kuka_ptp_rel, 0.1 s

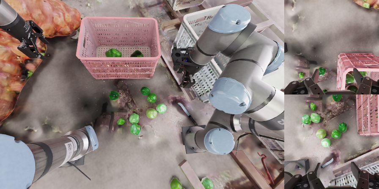R joints -43 -66 -117 -87 94 -38, 301 -232 401, -5 4 -100, 99 -10 -5, 74. L joints -70 -85 -100 -86 86 -70, 470 400 422, 0 -7 -100, 100 0 0, 84. Camera 70 4 905, 31 -8 -95, -8 -99 6

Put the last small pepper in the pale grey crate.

R: PTP_REL {A1 3.70, A2 -2.07, A3 -1.35, A4 3.40, A5 -0.26, A6 3.45}
R: GRIP(74.5)
L: GRIP(84.1)
